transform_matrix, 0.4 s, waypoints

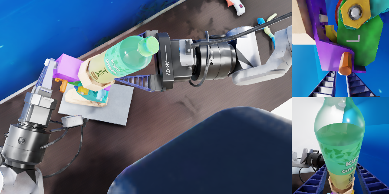R 365 -68 350, 38 89 23, 88 -43 21, 62. L 481 55 273, 66 -74 14, 50 29 -81, 22. Camera 136 6 878, 25 -15 -96, -52 -85 0
right matrix: -0.289 0.878 0.382 0.365 -0.121 -0.430 0.895 -0.068 0.950 0.213 0.231 0.350; gripper: 0.062
left matrix: -0.561 0.505 0.656 0.481 -0.602 0.295 -0.742 0.055 -0.568 -0.811 0.139 0.273; gripper: 0.022

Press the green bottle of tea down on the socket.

right matrix: -0.288 0.879 0.380 0.367 -0.120 -0.427 0.896 -0.065 0.950 0.213 0.228 0.342; gripper: 0.021
left matrix: -0.561 0.506 0.655 0.481 -0.602 0.295 -0.742 0.055 -0.569 -0.811 0.139 0.273
